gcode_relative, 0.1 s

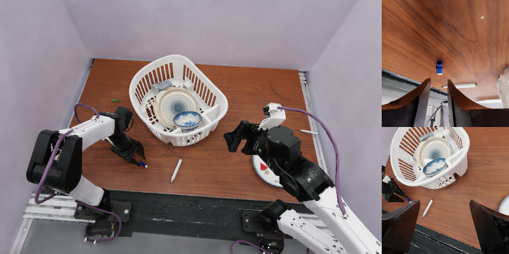R 217 -151 274, 82 40 -41, 23 -89 -40, 87. L 195 205 41, -11 -19 -98, 86 -51 1, 29. Camera -122 -12 906, 49 2 -87, 7 -100 1

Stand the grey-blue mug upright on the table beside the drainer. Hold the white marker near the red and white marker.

T2 G91 G1 X0.1 Y0.0 Z0.4 A0.0 B0.0 C0.0 S29.9
